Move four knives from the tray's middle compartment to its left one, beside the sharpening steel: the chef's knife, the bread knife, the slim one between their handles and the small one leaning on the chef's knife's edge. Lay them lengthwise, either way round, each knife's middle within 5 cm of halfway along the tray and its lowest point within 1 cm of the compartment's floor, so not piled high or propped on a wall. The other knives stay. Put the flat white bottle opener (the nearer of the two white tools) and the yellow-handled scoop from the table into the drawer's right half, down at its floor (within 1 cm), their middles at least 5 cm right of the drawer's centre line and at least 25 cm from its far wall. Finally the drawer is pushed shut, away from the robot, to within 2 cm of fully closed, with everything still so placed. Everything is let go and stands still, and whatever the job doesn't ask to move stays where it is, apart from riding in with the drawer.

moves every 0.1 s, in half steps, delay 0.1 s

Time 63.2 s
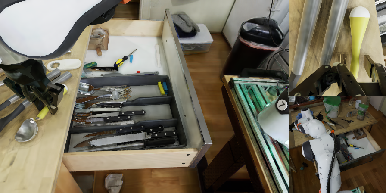C549 R446602324501600499597499474036e560502340

R507496502
R507492502
R506490500
R503494500
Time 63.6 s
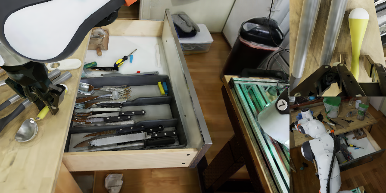C549 R447602324501600500596499474036e561501340

R503498500
hold
R499504499
R497504497
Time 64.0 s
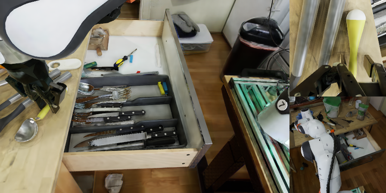C549 R447601324501600500596499474036e561500340

R497502497
R497502497
R497502497
R497502497
R497502497
R497502497
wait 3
R497502500500500500464
R497502500500500500464
R497502500500500500466
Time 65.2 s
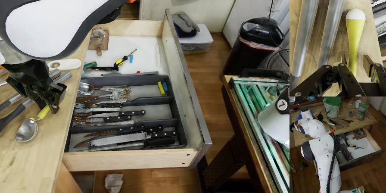C549 R447601324501600500596499473025e561500340

R497502500500500500476
R497502500500500500484
R497502500500500500487
R497502500500500500487
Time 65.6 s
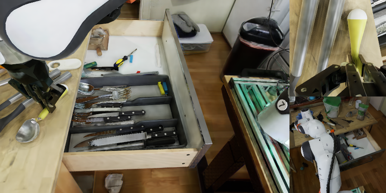C549 R447601324501600500596499473014e561500340

R497502500500500500487
hold
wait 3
R500488500
R500474500
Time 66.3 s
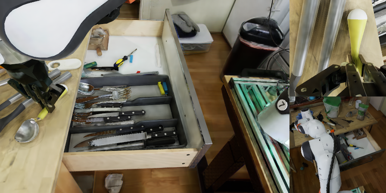C549 R447601324500600500596500473014e561501340

R507438510
R512402522
R540396569500508497490
R568402617500518497490
